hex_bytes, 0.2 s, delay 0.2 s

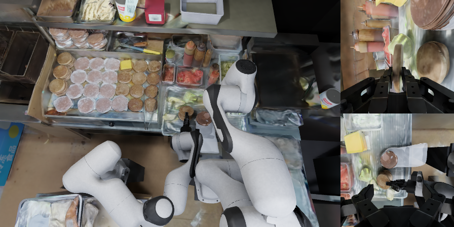R 257 855 354, -1 100 0, -5 0 -100, 85. L 130 1196 408, 8 32 94, -2 95 -32, 17. Camera 1313, 2 94 33, 100 -2 0

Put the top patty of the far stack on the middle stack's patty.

8008008008008008000037D08F488F889800804CCE
